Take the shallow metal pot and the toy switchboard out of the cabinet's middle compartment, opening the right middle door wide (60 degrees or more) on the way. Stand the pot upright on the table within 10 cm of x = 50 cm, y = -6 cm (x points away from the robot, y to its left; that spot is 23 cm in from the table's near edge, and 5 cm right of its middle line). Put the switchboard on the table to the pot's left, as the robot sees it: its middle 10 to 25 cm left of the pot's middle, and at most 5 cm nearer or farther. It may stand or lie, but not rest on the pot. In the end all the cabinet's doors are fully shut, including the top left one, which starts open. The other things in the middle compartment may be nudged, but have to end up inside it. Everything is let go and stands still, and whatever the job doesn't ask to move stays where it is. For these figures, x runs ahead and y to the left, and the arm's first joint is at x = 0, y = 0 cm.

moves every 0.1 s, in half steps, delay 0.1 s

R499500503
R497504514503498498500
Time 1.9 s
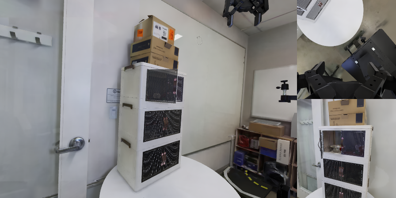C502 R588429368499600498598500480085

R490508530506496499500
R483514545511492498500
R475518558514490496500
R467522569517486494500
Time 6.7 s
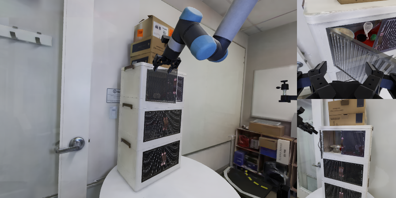C502 R515468420474556578595500532077

R514512531503494501500
R514512531
R514512531503496501500
R510508524
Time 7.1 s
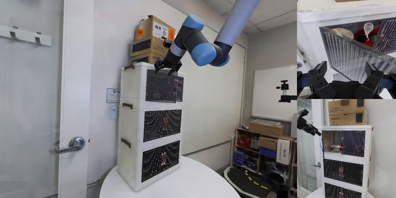C502 R517470425471555578594500535077

R510504527504492502489
R509502530504490502489
R512504535504486502491
R512504535504488502500
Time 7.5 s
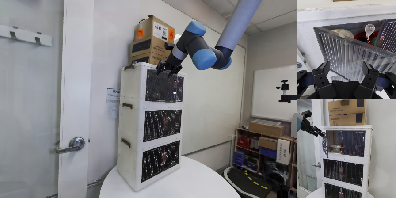C502 R518472429466554577592500540066

R512504535507488503500
R512504535507488503500
R510504527504490502500
R506502529504490502493
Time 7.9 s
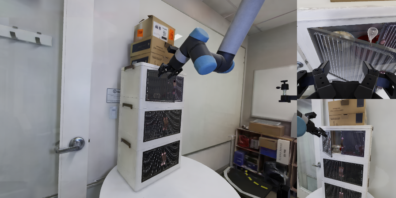C502 R520473434460551576588500547066

R503502531504490502493
R501504537504488502494
R501504537504486502500
R501504537507486503500
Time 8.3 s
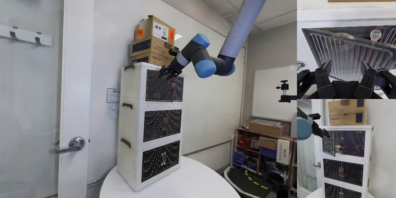C502 R520474439454549574585500553059

R501504537507486503500
R502502527504492502500
R497502525504492502500
R493504528504490502500
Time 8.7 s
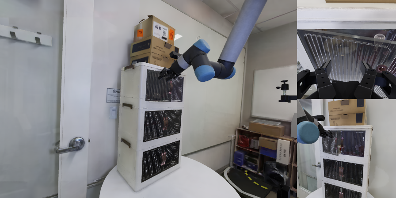C502 R520475444447547571580500560059

R490506534505486504500
R493506535504486502500
R490506534505488504500
R491506536504488502500
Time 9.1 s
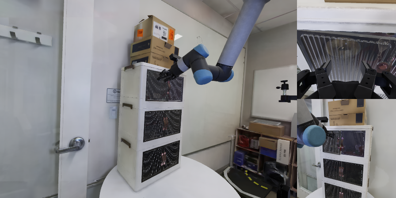C502 R518476449441544568575500566059

R494504525502492503500
R499500517
R497500511
R499498510
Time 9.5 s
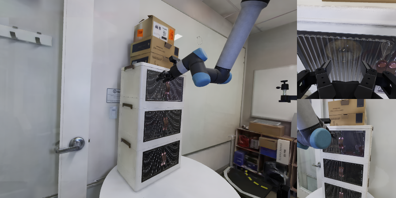C502 R516477452437543565572501569059

R500498507
R508490498
R514484489
R520478483
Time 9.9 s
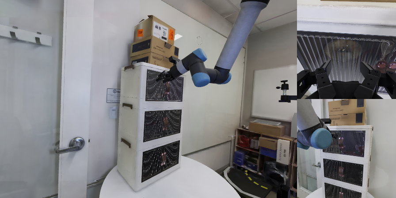C502 R517477452437543565572501569059

R522476482
R523474484
R523474484
R519478488
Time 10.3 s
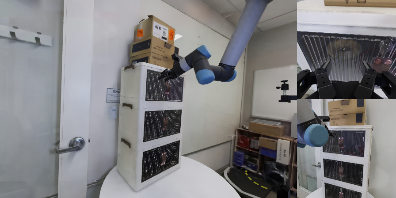C502 R520474448437543565572501569059

R519478488
R519476486
R523474484
R523474484
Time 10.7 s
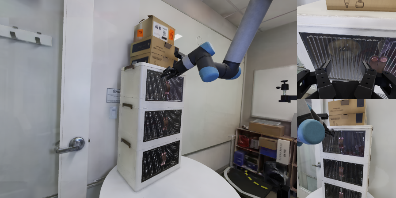C502 R523471445437543565572501569059

R523474484
R522474482
R518478487
R511484495
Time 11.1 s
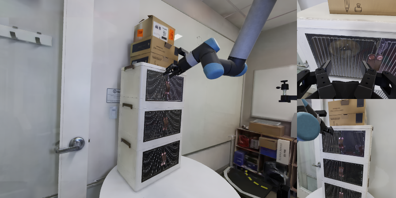C502 R526468442437543565572501569059

R506490501
R505492504
R504492502
R504494502
R502494503
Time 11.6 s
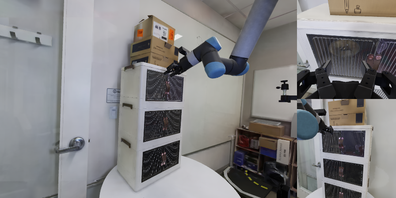C502 R527467441437543565572501569059

R502496503
R501496502
hold
hold
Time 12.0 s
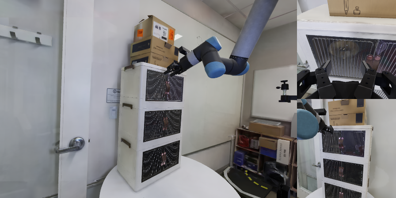C502 R527467442437542565572500569059

hold
R501506506
R503524520503502501500
R505554539504502502500
R508588556505504504500
R514618564506504506500
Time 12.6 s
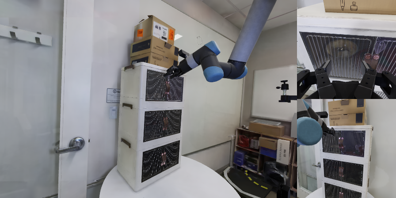C502 R528472446437540567573500569059

R519642566506506506500
R526664557507506507500
R532680544507508507500
R535690526507506507500
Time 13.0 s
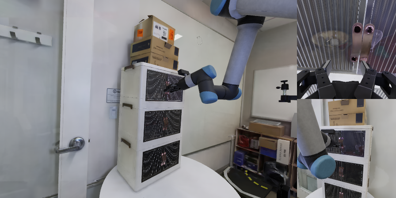C502 R531497457438535571575500566059

R537688507506506506500
R539680490506506506500
R539664476506506506500
R532640468505504504500
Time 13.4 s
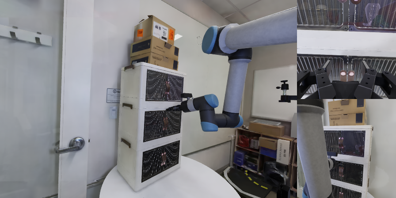C502 R538529458440529574578500563059

R525608468502504503500
R516568476
R509534488
R502512496
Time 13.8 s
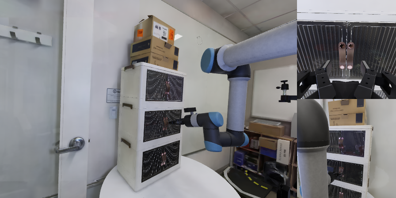C502 R542546454441526576579500561059

R501506497
R501506497
R501506497
R501506497
R499504498
hold
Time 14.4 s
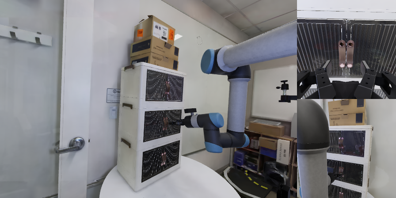C502 R543547454441526576579500561059

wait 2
R493506507
R486512516
R481516523
R481516523
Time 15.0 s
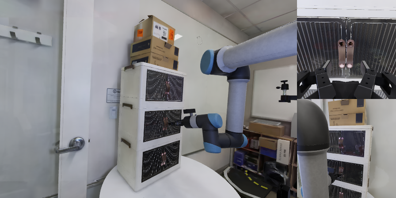C502 R541548455441526576579500561059

R481516523501498502500
R484512517
R484508517
R481504519
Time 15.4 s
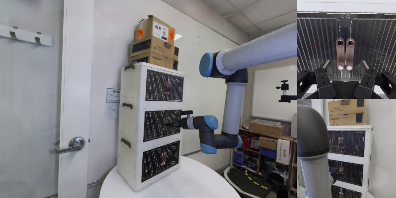C502 R539551459440526576579500562059

R477504524
R475504525
R477504524
R484504517
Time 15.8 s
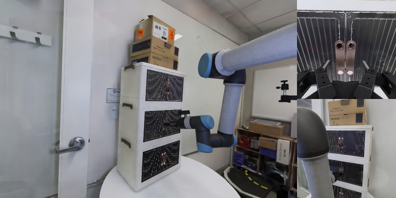C502 R535552464440526576579500562059

R490502506500500500460
R496502500500500500460
R497500499500500500460
R499500498500500500460
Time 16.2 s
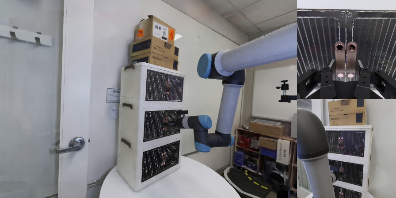C502 R534552465440526576579500562040

R500496496500500500461
R496496498500500500460
R500496496500500500461
R497496499
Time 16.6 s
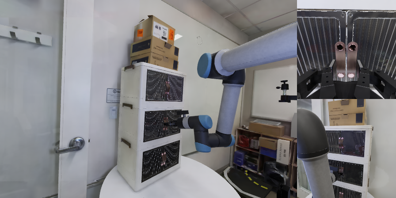C502 R534552464441526576579500561040

R497496499
R497496499
R497496499
R503496489
R511496479
R518496472
R512496478500498500460
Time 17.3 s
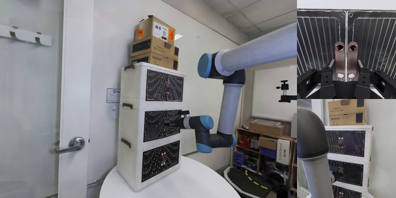C502 R536552462441526576579500561042

R506496487500498500509
R500496496500498500507
R498496497502498499506
R496496498
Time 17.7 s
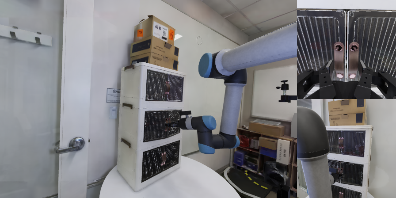C502 R537552460441526576579500562051

R499496498
R499496498
R498496501
R499496503
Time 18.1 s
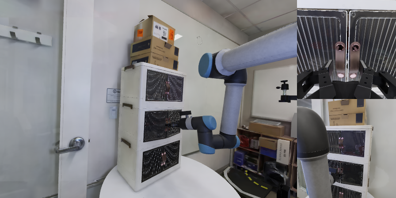C502 R537552460440526576579500562052

R499496503
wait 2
R506498491
R511500484
R516500481
R512500481
R506500487
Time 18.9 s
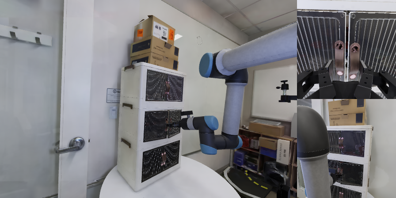C502 R539552458441526576579500561052

R494500487500504500500
R487500487498506501500
R485500483498508501500
R483500484498506501492
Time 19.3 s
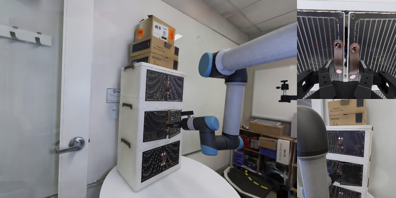C502 R540551457444526578581500558052

R482500483500506500492
R481500484500504500493
R482500483501502502500
R484502489
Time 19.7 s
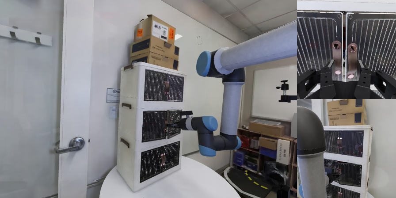C502 R538551456448526581584500554044

R485502495
R485504498
R487504498500500500500
R489504497
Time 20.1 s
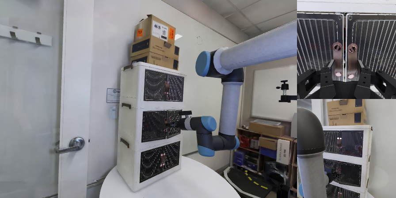C502 R537551456448525581584500554044

R489506497
R490506499
R490506499
R492506498
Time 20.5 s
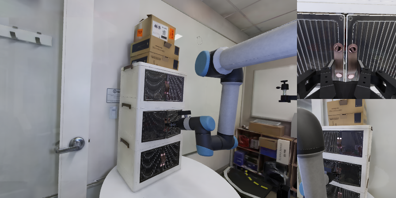C502 R536551457448525582584499553044

R493506500
R493506500
R493506500
R493506500497500499500
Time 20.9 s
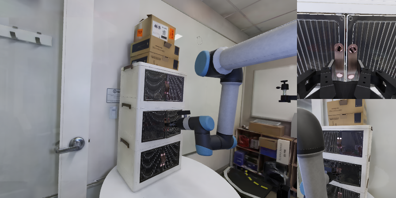C502 R535550457448525582584499554044

R494508501
R494506501
R496506500
R496506498498500501460
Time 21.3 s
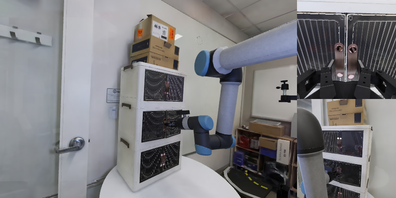C502 R535551458448526582584500553044

R496506498498500501460
R498506497498500501460
R494506494500500500473
R500500500500500500481
